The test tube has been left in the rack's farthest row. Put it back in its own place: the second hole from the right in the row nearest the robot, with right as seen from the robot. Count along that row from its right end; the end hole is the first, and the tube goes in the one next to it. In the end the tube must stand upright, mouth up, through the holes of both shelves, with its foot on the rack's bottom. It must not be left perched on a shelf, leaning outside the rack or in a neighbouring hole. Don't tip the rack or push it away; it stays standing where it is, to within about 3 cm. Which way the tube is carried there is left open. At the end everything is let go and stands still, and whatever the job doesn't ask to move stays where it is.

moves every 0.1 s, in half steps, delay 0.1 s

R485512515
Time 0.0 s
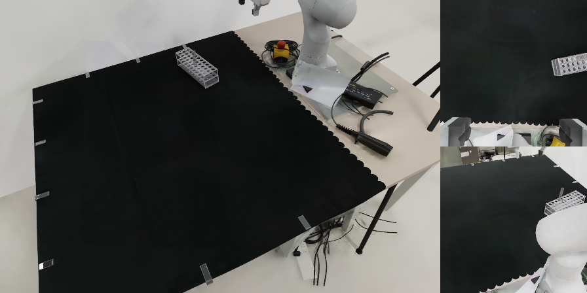C552 R517608473501600500458501591078e625549524

R468526528
R443548551500500500494
R428560562500500500494
R420566571500500502495
R419568573
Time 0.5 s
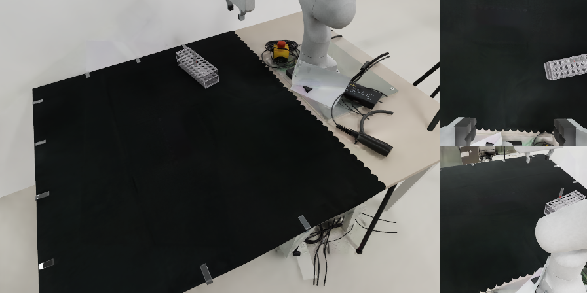C552 R507616482502600500458501591069e619547521

R420570571502498500494
R420572571
R418572569500500502493
R420572569
R424576567500498500493
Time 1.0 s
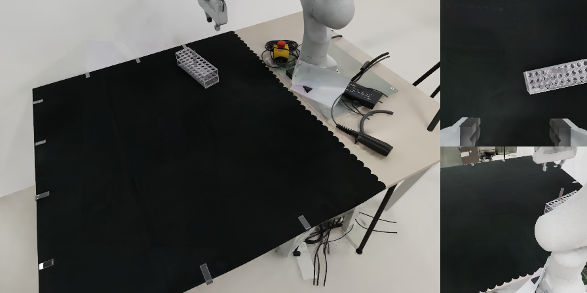C552 R484637503501600500458500591059e594542515

R422578565
R424584564500500500494
R428586562
R441582549
R450578537
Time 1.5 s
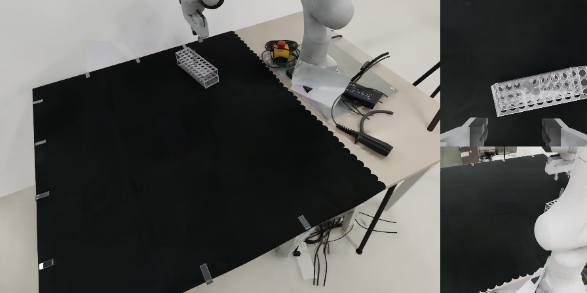C552 R466659521501600500458500591048e567545508

R471560520
R485548511
R496520502
R498504500
hold
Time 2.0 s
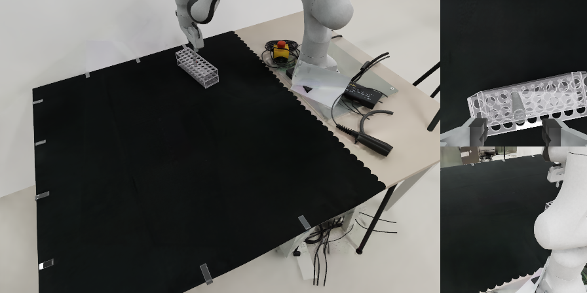C552 R461672525501600500458500591048e553551505

hold
hold
hold
R500514500500500502496
R500528500
R500546500500500502495
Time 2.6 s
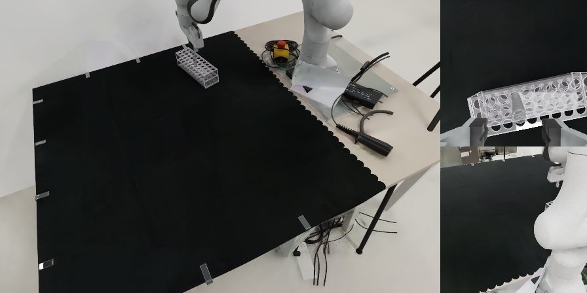C552 R461673525501600500458500591044e553551505

R498550500500500500496
R496540500500500500495
R496530502500500500494
R496516502
R498512502
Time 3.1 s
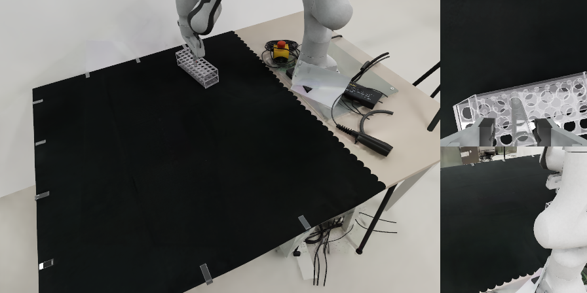C552 R461683525501600500458500591034e546555504

R498504500500500502495
R498502498500500502495
R498500500500500500494
R498500500500500500494
R498500500500500500495
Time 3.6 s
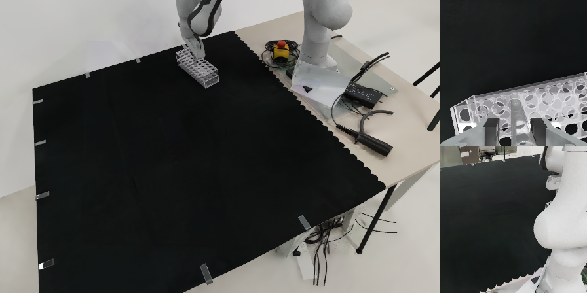C552 R461684525501600500458500591022e545555504

R500500500500500500494
R500502500500500500494
R500502500500500500494
R500502500500500500495
R500502500500500500495
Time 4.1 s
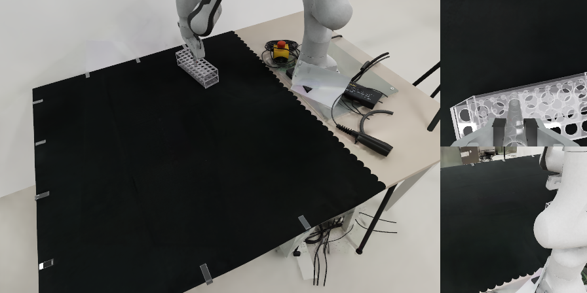C552 R461684525501600500458500591015e545555504

R500502500500500500495
R500502500500500500507
hold
hold
hold
